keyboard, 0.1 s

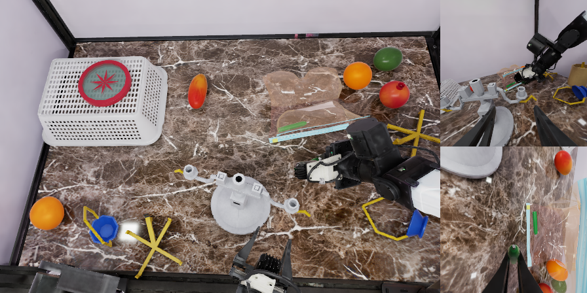R 187 767 303, -41 79 46, -9 -54 84, 12. L 50 661 103, 39 0 92, 92 8 -39, 59. Camera 850, -7 91 41, 100 7 0

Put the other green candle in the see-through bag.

R> d7 f7 s3 i4 e2 l4 x12 L> a3 r2 s1
